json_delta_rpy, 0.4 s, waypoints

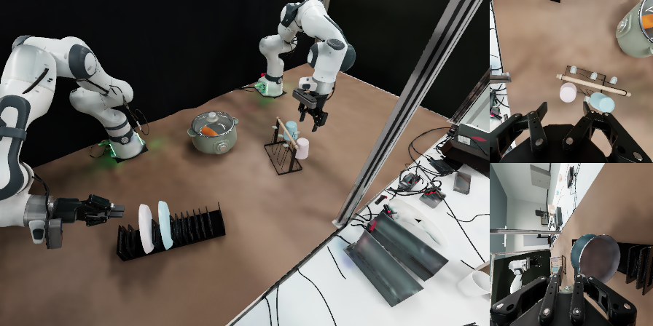R 577 -668 243, 30 84 -44, -15 -42 -90, 27. L 634 153 257, -2 -12 -99, -100 9 1, 80. Camera 1164 -592 913, -56 41 -72, 59 80 0

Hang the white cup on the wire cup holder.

{"right": {"position": {"x": 0.0, "y": -0.3, "z": -0.1}, "grip": 0.31}, "left": {"position": {"x": -1.1, "y": -1.5, "z": 2.0}, "rotation": {"roll": -0.1, "pitch": 0.2, "yaw": -0.3}}}
